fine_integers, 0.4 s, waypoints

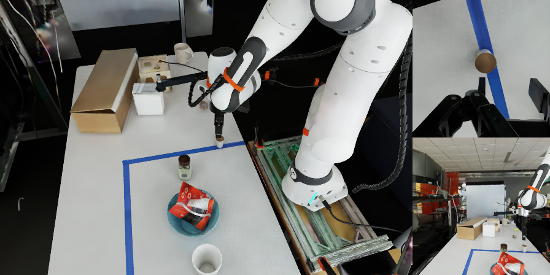R 223 -289 117, 1 3 -100, 30 95 3, 54. Camera 453 439 919, -16 -65 -74, -97 24 0
22300,-28910,11732,4702,31052,548,5395

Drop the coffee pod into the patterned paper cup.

20804,-30808,10732,4315,31088,140,5445
